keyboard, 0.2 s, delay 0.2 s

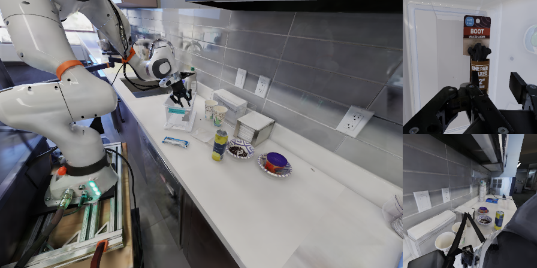R -57 429 926, 39 92 9, 92 -38 -8, 43. Camera 523, 5 57 82, 100 -9 0

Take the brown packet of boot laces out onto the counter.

> f11 x1
